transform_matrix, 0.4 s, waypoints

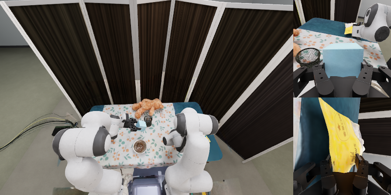R 375 -460 49, 26 -87 -41, 11 -40 91, 47. L 428 42 202, 10 -89 -45, -98 -18 13, 59. Camera -120 -7 1131, 70 -2 -71, -2 -100 1
right matrix: 0.958 0.115 0.264 0.375 0.288 -0.396 -0.872 -0.460 0.005 0.911 -0.412 0.049; gripper: 0.047
left matrix: 0.196 -0.976 0.098 0.428 -0.427 -0.175 -0.887 0.042 0.883 0.131 -0.451 0.202; gripper: 0.059

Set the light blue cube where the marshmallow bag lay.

right matrix: 0.960 0.156 0.234 0.368 0.281 -0.526 -0.802 -0.427 -0.002 0.836 -0.549 0.061; gripper: 0.056
left matrix: 0.040 -0.998 0.055 0.436 -0.107 -0.059 -0.992 -0.001 0.993 0.034 -0.109 0.212; gripper: 0.019
